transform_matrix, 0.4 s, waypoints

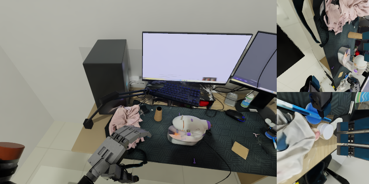R 569 -806 57, 19 -40 -90, -49 75 -44, 32, tips -99 -65 136, -98 -110 135, -72 -125 130, -46 -141 127. L 344 23 155, 0 -42 -91, 99 -10 5, 145, tips -105 36 147, -158 206 126, -127 222 126, -95 235 127. Base. Camera 128 1 744, 75 1 -66, 0 -100 -1
right matrix: -0.850 -0.492 0.187 0.569 -0.523 0.754 -0.397 -0.806 0.054 -0.436 -0.898 0.057; gripper: 0.032; thumb: -0.099 -0.065 0.136; index: -0.098 -0.110 0.135; middle: -0.072 -0.125 0.130; ring: -0.046 -0.141 0.127
left matrix: 0.116 0.993 0.002 0.344 0.900 -0.104 -0.424 0.023 -0.421 0.051 -0.906 0.155; gripper: 0.145; thumb: -0.105 0.036 0.147; index: -0.158 0.206 0.126; middle: -0.127 0.222 0.126; ring: -0.095 0.235 0.127
base: 0.000 0.000 0.000

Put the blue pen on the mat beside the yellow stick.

right matrix: -0.850 -0.493 0.187 0.569 -0.524 0.756 -0.391 -0.806 0.051 -0.431 -0.901 0.054; gripper: 0.071; thumb: -0.099 -0.057 0.141; index: -0.113 -0.132 0.143; middle: -0.086 -0.147 0.140; ring: -0.060 -0.165 0.137
left matrix: 0.115 0.993 0.003 0.344 0.900 -0.103 -0.423 0.024 -0.420 0.051 -0.906 0.155; gripper: 0.144; thumb: -0.104 0.036 0.147; index: -0.157 0.205 0.127; ring: -0.095 0.234 0.127
